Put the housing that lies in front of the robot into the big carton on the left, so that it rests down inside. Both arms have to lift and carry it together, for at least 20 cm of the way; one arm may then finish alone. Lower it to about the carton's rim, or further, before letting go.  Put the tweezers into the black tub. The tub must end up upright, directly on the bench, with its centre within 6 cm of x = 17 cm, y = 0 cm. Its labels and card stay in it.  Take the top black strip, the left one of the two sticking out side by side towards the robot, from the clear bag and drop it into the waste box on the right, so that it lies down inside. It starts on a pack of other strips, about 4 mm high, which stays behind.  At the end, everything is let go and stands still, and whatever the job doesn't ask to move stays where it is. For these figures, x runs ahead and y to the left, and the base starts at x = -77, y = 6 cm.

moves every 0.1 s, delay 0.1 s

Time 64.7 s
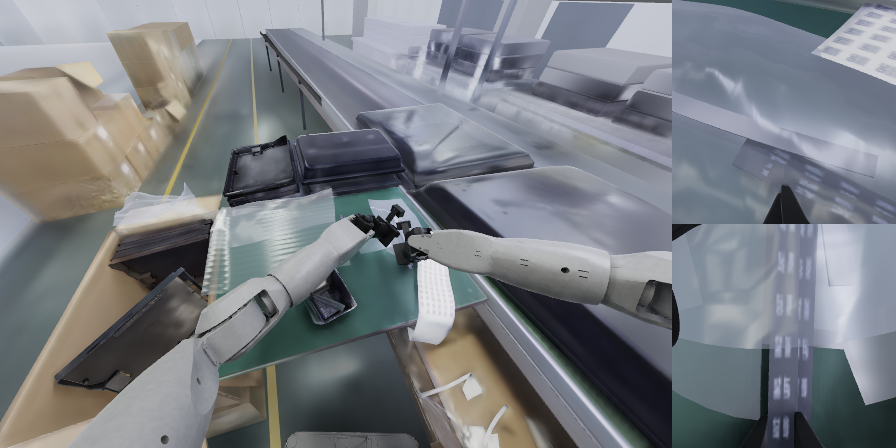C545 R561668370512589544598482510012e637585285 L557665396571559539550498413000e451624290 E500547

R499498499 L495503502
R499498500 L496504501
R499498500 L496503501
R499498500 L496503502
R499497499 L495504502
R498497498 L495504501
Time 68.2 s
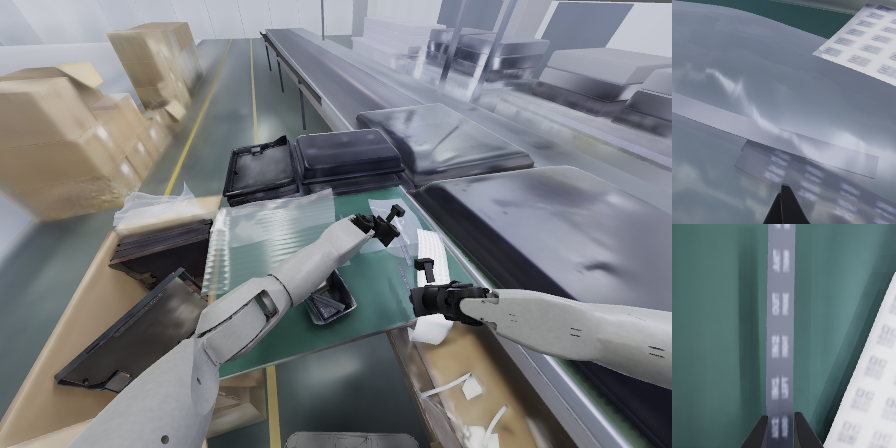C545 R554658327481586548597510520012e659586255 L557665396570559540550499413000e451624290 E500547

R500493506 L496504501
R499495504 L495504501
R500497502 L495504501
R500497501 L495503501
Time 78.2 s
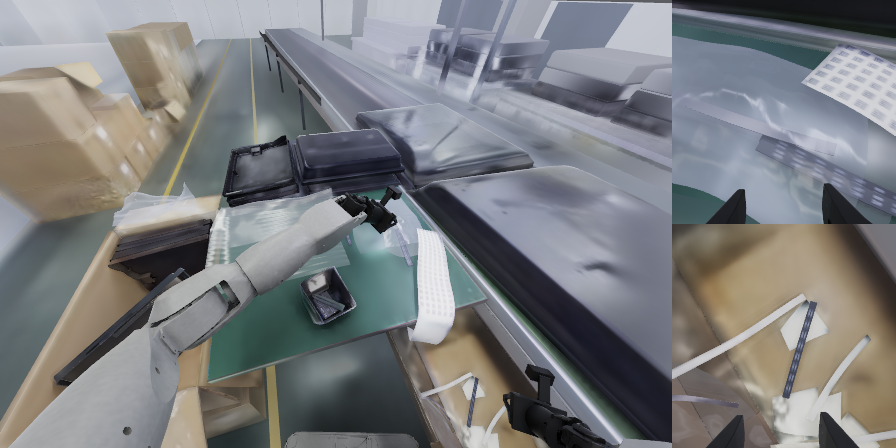C545 R613688272513588546596500472034e674564210 L548642391570560540550499413035e433615293 E500547

done
